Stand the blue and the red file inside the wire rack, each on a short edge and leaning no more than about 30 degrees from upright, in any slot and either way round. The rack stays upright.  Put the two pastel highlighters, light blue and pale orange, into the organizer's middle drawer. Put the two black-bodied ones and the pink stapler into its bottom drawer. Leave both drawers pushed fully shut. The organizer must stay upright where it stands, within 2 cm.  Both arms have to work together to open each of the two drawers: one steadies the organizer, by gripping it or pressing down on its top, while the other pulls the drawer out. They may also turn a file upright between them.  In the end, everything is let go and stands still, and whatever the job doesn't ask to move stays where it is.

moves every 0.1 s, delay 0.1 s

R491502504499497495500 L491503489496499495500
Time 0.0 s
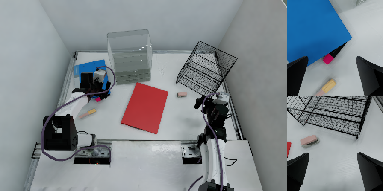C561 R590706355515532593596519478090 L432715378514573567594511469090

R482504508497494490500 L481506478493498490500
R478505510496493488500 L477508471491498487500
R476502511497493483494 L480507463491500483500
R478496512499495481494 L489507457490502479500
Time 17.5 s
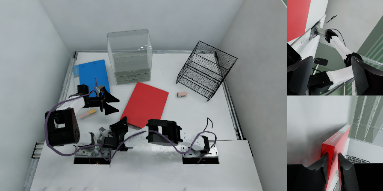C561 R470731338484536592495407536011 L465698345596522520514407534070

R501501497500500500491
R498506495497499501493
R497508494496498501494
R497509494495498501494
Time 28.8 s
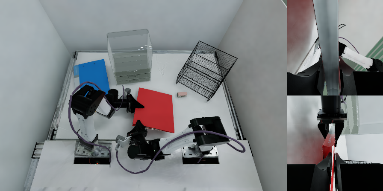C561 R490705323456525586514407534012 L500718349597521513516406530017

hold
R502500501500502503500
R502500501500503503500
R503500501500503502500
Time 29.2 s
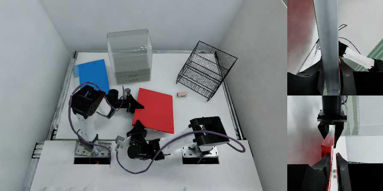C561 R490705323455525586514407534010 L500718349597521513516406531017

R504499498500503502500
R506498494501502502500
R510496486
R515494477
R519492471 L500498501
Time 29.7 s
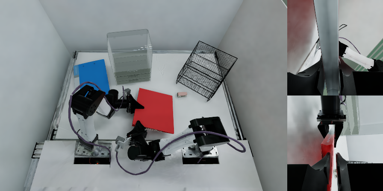C561 R490704320455523586517407534009 L499719349597521513516406531017

R523491470500502498500
R525492474500503497500 L500498501
R528494478501503495500
R529488489500504497500
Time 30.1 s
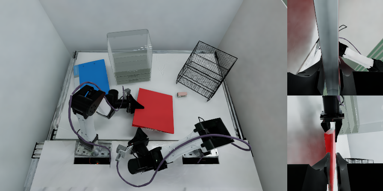C561 R492700309453523585521409536009 L499719349597521513516406531017

R530480498499505499500
R528469512497506503508
R526461520495506507508
R523461524495505508507
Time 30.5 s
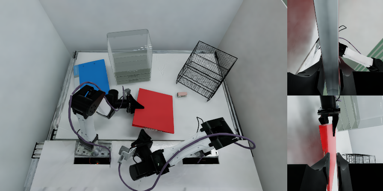C561 R496692308454525585528413540016 L499718349597521513516407532017

R522464527494505507508 L500499500500501499490
R521470528493504505507
R520473527492503504505 L501499501
R515483520494501501500 L501499501501500500488
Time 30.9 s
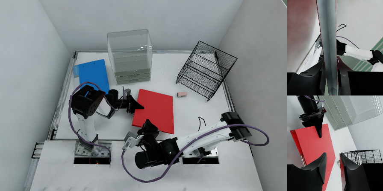C561 R502679317456523587545422543023 L499718348597521512516407533010

R516483519494500501507 L501495502501500500490
R518485520493499501507 L500491502501500500491
R521482525492500504506 L500487502501500500492
R517486520493500502500 L500487501501500500492
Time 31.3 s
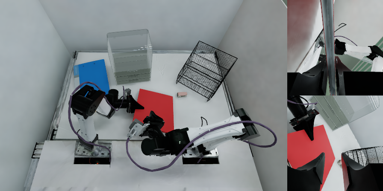C561 R507671324457524587554430546030 L500717349597521511516407533009

R522482523492499506507 L501473499502500499492
R526479526490499508507 L502462496503500499492
R537475532489500512512 L504445490507500497492
R544469534488501516507 L506435485510500494492
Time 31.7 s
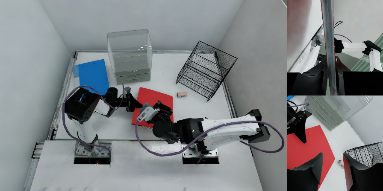C561 R516661334459524588568443547039 L499707348598518512514406530008

R543471527489498517512 L509435478513500492492
R540477522489496515507 L511439475513498491492
R536482516489495514512 L510442480514495491492
R532484512489494515507 L509443484515491490492
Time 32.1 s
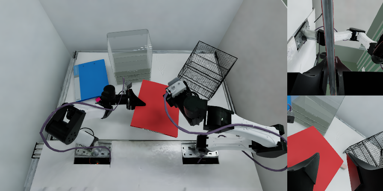C561 R535646346462518591584466542052 L503685339600505509504401512008

R525483507489493517512 L509446499515487490492
R520484504489492519508 L511447513516482489492
R513482501489491520512 L513448533514478490492
R509480501488490522507 L515444548515474489493
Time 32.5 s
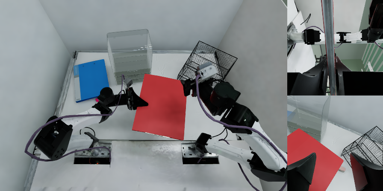C561 R551633351466509593593486535066 L506670336599494514494400498008

R504480500488490522505 L514442560514471489493
R502480501488490524500 L514446568513469489493
R500480500487489525500 L513452574510468490493
R501480499487490526500 L511453576508468489493
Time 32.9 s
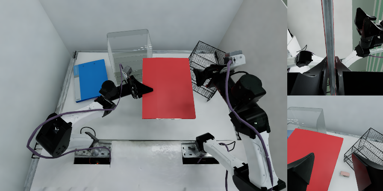C561 R561621353469502595595507531070 L511656351593483533488402486008

R503478496487491528500 L508449575507468487493
R502477492488491529500 L505446574507468485493
R497485493488490525500 L502448565506471484493
R492492496488489522500 L499450557505474483493
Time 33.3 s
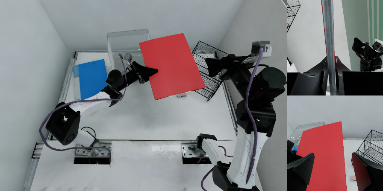C561 R569608352475496597593529525070 L516646372582476553484403480008

R488500500488488519500 L497452549505476483493
R488506505488490516500 L496450545504478481493
R491508510489493513500 L496448543504479480493
R491509511490494510500 L495449538504481480493
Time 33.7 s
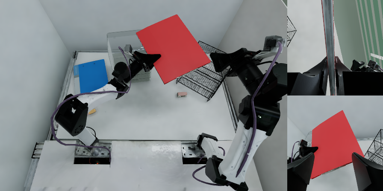C561 R568604352470495595587541529070 L519637385569468565478405476008

R492510512492495508500 L496449536503481477493
R494510513492497507500 L496448534503481475493
R495510512493498505500 L495454527502484477493
R496509512494498504500 L496455524502485475493
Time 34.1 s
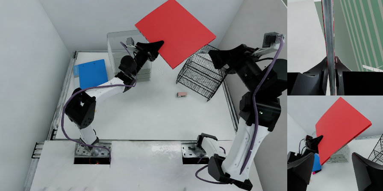C561 R566604354468496595584545531070 L522628396555458572467410473008

R497509512494499504500 L496454522501485473493
R498508511495499504500 L501452520501485469493
R497507509495498503500 L505455516500486467493
R497506507496498503500 L509463509498488466493
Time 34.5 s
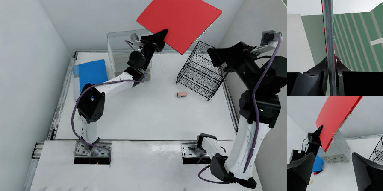C561 R566604356469497595583547529070 L527618403538449577452418469008

R496506506496497502500 L511470504496490466493
R496507505496497502500 L515481497495491467493
R496507505496497502500 L516489492494493469493
R496507505496497502500 L510495492494493475493
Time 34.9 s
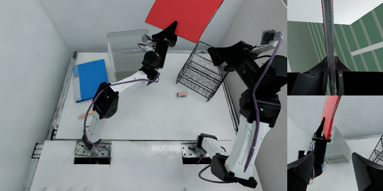C561 R566604357469497595583547528070 L536612403519443580433433469008

R496507505496497502500 L506500492494494480493
R497506503497497502500 L501501494494495484493
R497504500498498501500 L499499494496495485493
R497502497 L500500493496496487493
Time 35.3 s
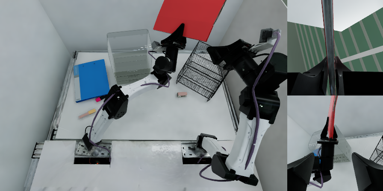C561 R565605359468499595582549528070 L542613401510445583425441470008

R499502498 L502501492497497489493
R499503498 L503503493497498492493
R499503499 L502503494497498493493
R500503500 L502502495497498493493
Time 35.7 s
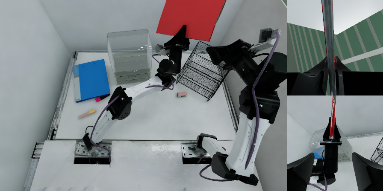C561 R565606359467499594582550529070 L544614399506446584421446471008

R501504501 L502502495497498493493
R500503501 L502501495498498494493
R500502501 L502502496498499496493
R501502501 L500503498498499497493
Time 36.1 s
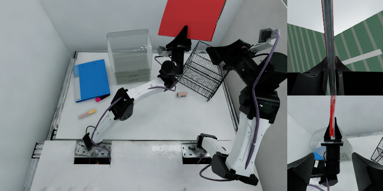C561 R565606359467500594582550529070 L545614397503447585419449471008

L498502499498498497493
L498501499498498498493
L498501499499498498493
L500501498
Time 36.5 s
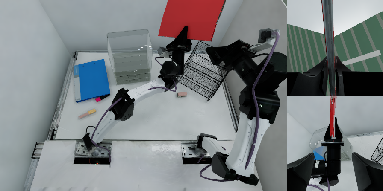C561 R565606358467500594582550529070 L545614398502448585419450471008

L500500498
hold
hold
hold
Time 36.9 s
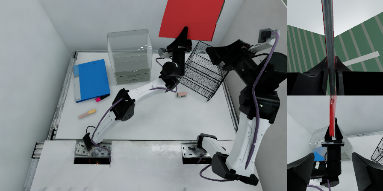C561 R565606358467500594582550529070 L545615397501448586418451471008

hold
hold
hold
R494499512501502501500
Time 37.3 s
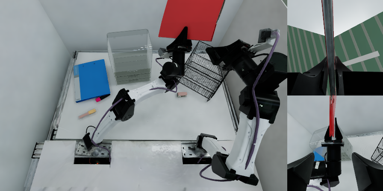C561 R565606359467500594582550529070 L545614397500448585418451470008

R489498524501503502500
R486496535502504502495
R491492543503507502495
R501492536504509502500
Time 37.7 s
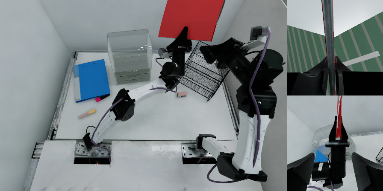C561 R559608365464502593580551530066 L545614397500448585418450470008

R502488532505508502494
R502483525506507502494
R498478520508504501500
R498478515508503501500
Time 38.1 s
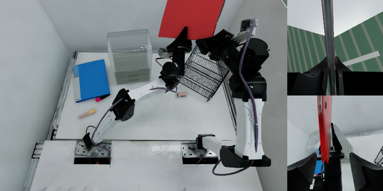C561 R558611375468505595582552524060 L545614397500448585418450470008

R498478513508503501495
R498476509508502501495
R497474508509502501500
R498475508508502501500
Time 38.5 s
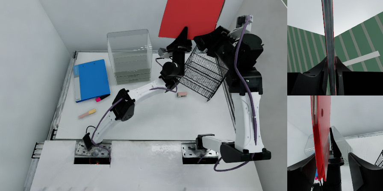C561 R557611380469505595582552524056 L545614397500448585418450470008

R498477508508502501500
R499477505508501501500
R499477505508501501500
R498477505508501501500
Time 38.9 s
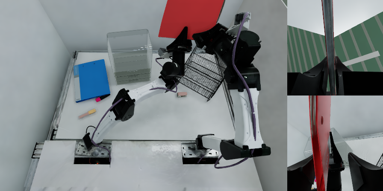C561 R557611382470505595582552523056 L545614397500448585418450470008

R498477504508501501500
R499477502508501501500
R500477500508501501500
R500477498508501501460
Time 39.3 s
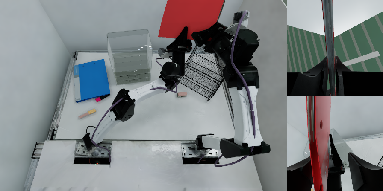C561 R556611384470505595582552524056 L545614397500448585418450470008

R500477498507501501460
R500478498507501501460
R504481499506503501482 L498499499
R503489500504502501489 L498499499
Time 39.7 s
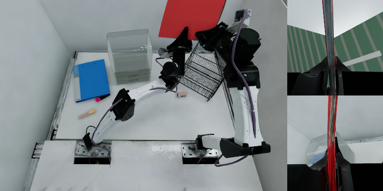C561 R555607383468501595581552526006 L545615397501448585419449471007

R504493501503503500495 L498499500500500499494
R504493501503503500495 L498499500500500499494
R504493501503503500495 L498500499500500499494
R504493501503502500495 L499499499
R504493501503502500495
R504493501503502501495
R503493501503502501495
R502494501503502501495
R503494501502502501495
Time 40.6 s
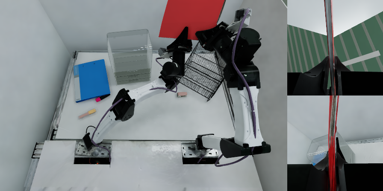C561 R555607383468501595581552527006 L545614397501448585418450471007

R503494501
R503495501
R503495501
R503495501
R503495501
R503495501
R503495501 L500501500499500500524
R503495501 L500501500499500500524
R503495500 L500501501499500500521
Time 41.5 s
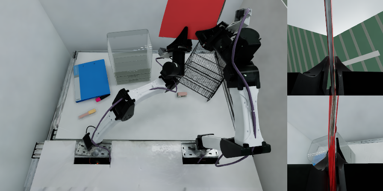C561 R557605384474497597582552523006 L545614397500447585418451470028

R493504496498495498495 L501502502
R487513495495492497495 L502503502
R486517495494491497495 L502503502
R486517496494491497495 L502503502
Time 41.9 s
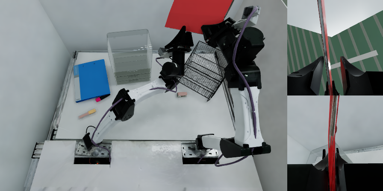C561 R559601385478493597582552522006 L544614397500447585417452470029

R487517496494491497495 L502505499
R488515496495492497495 L502506496
R491512498496494498495 L502511486
R494508499498496499495 L499510476
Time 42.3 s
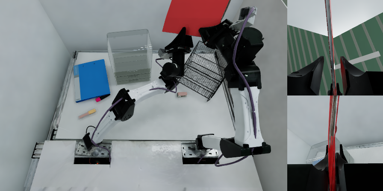C561 R557604383472497596582552525006 L546618397502449586419449471029

R498505501 L497511463
R499502501 L496510455503500497500
R500499501 L495505464503499497500
R502498501501501500495 L494507466503501497500
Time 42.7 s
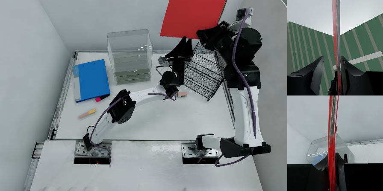C561 R556606383470500595582551526006 L547624387504450587419448474029

R503498501501501499495 L492509467502503498500
R507501500501499494495 L487511471502505501500
R511503500502498489495 L484506471502508503500
R519507499501496483495 L476501481503509507500
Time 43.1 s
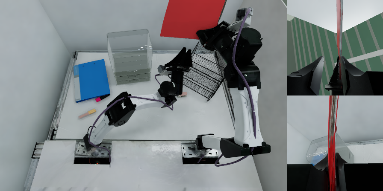C561 R557607383468500595583548528006 L545631379509452587420444478029

R522511498500495478495 L470499489503509512500
R524514497499493475495 L465501496503509516495
R523513495499491474495 L464507504502507520495
R515508493499491479495 L476509507502506517500
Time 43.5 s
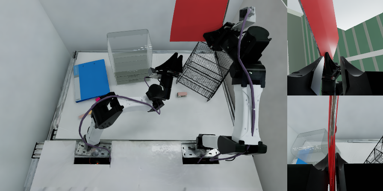C561 R566611385467508594591531529006 L533632376520455587427434482025

R513507492499491480495 L482518506500506519500
R512508491499491480495 L486527504498507521500
R513508491499492482495 L486532503497506521500
R515509492498493482495 L479530504497504520495
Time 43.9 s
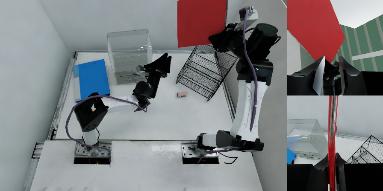C561 R572614384463515592593515535006 L523637378530461587439422486025

R514511492498492481495 L477528503497504519495
R513510492498492482495 L478533502496504520500
R513512491498492481495 L477536503495504520500
R512512490498492482495 L476538503494503521500
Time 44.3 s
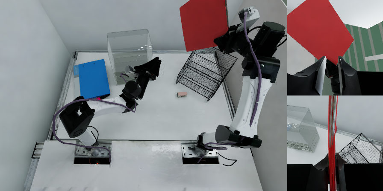C561 R577617383462523590592499539006 L513643378536469588450414490021

R511511490498492482495 L477541502494503521500
R511512490498492482495 L476542502493502522500
R511513491498492481495 L475543502493502522500
R510513491497492482495 L475543503492502522500
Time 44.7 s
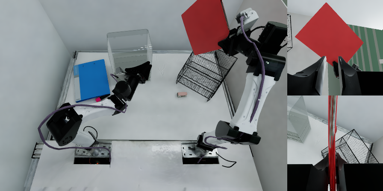C561 R582620382462530588588483544006 L503652378540481590465406496021

R512513492497492482495 L474544503492502522493
R513514492497492481495 L473545503491502522493
R513514492497492482495 L475544502491502522495
R514515491497492482495 L473544502490502522500
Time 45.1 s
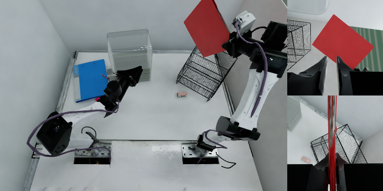C561 R587623382464538585581468549006 L492661378541495591481402503014

R516515491497492481495 L472543503489502523500
R516514491497493483495 L474541503490502521500
R517515492496493483495 L471541502488503522500
R519515492496493483495 L469542502487503523500
